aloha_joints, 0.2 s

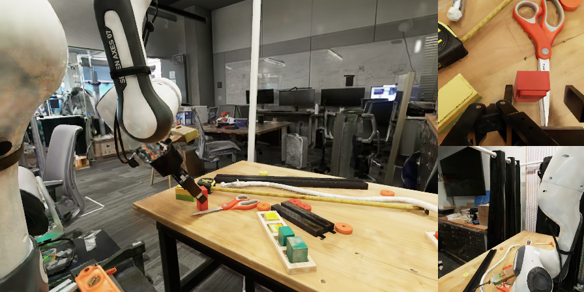R joints 43 16 -11 -146 -103 155 -33, 417 206 48, 58 -18 -80, -28 -96 1, 56. Camera 61 -304 315, 63 75 -20, 76 -65 -3
[0.745, 0.272, -0.193, -2.548, -1.798, 2.707, -0.568, 0.69]

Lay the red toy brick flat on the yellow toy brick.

[0.734, 0.338, -0.190, -2.496, -1.810, 2.736, -0.535, 0.54]
